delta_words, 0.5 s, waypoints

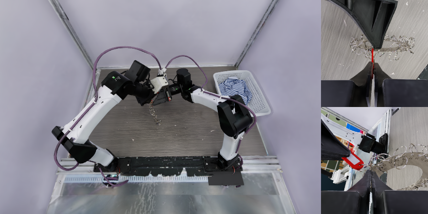R -47 633 388, -95 6 -30, -12 83 54, 2. L -71 585 372, 44 84 32, 43 12 -90, 3. Camera 856, -2 87 49, 100 3 0

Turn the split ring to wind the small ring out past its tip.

R right 2 down 1 away 4 tipaway 1 cw 1 close 2 L right 4 down 1 away 3 tipaway 1 tipright 1 close 3
